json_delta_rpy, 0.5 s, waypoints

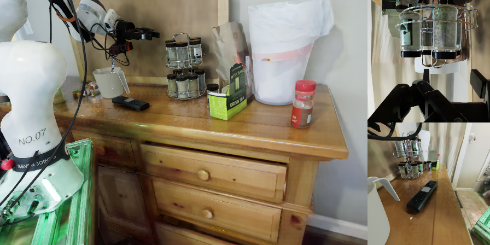R 415 415 254, 72 -66 -21, 68 74 0, 58. Camera 222 -590 354, 24 86 -45, 94 -32 -10

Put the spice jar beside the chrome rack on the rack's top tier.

{"arm": {"position": {"x": -1.9, "y": 1.7, "z": 2.9}, "rotation": {"roll": -1.4, "pitch": -0.5, "yaw": -0.5}, "grip": 0.66}}
